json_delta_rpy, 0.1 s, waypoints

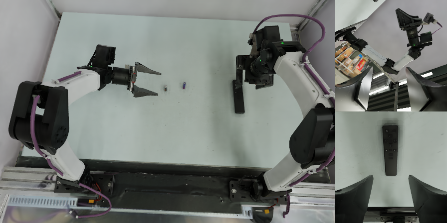R 371 -263 113, 29 0 -96, 1 -100 1, 69. L 329 75 167, 3 -97 -26, 79 -14 59, 63. Camera -27 21 821, 36 1 -93, 5 -100 1

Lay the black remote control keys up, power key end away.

{"right": {"position": {"x": 1.5, "y": 1.1, "z": 14.1}, "rotation": {"roll": 0.5, "pitch": -2.6, "yaw": 0.2}, "grip": 0.76}, "left": {"position": {"x": 0.1, "y": 0.0, "z": 0.6}, "rotation": {"roll": -0.2, "pitch": 0.0, "yaw": 0.0}, "grip": 0.69}}
